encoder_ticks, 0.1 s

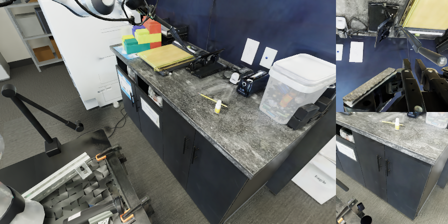R joints 82 27 -55 -103 13 169 15, 690 416 772, 74 21 -63, -25 97 4, 14. Camera 291 -361 984, 39 63 -67, 85 -52 0
2982,2352,1419,878,2201,3971,2215,14

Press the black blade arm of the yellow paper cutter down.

2947,2488,1417,1032,2208,3924,2293,14
